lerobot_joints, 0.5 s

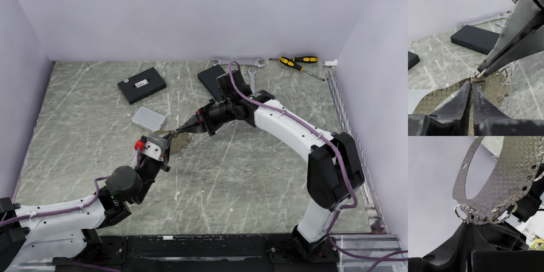R joints 32 100 79 -30 -42 93, 287 44 214, 4 81 -58, -70 -39 -60, 1. L joints -56 61 16 52 -31 7, 257 79 218, 89 -43 12, -43 -90 -5, 3. Camera -177 10 952, 51 -3 -86, -1 -100 3
{"right_j1.pos": 32.4, "right_j2.pos": 99.8, "right_j3.pos": 79.0, "right_j4.pos": -30.2, "right_j5.pos": -41.7, "right_j6.pos": 93.4, "right_grip.pos": 2, "left_j1.pos": -56.2, "left_j2.pos": 61.4, "left_j3.pos": 16.4, "left_j4.pos": 52.3, "left_j5.pos": -30.5, "left_j6.pos": 7.1, "left_grip.pos": 3}

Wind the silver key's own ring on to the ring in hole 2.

{"right_j1.pos": 30.2, "right_j2.pos": 101.9, "right_j3.pos": 76.4, "right_j4.pos": -25.2, "right_j5.pos": -52.8, "right_j6.pos": 106.8, "right_grip.pos": 0, "left_j1.pos": -60.6, "left_j2.pos": 76.9, "left_j3.pos": 15.1, "left_j4.pos": 81.8, "left_j5.pos": -41.6, "left_j6.pos": 12.4, "left_grip.pos": 0}
